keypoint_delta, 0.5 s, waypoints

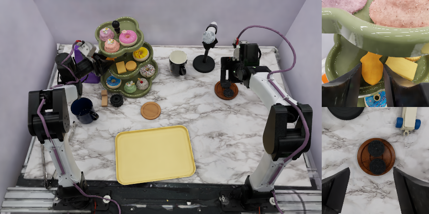R 298 823 639, -3 71 71, 100 0 4, 75. L -220 786 702, 71 1 70, 70 1 -71, 35. Camera 955, 0 86 51, 100 0 0

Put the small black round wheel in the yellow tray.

R500500500504500500495500500 L500500499508500492493502507
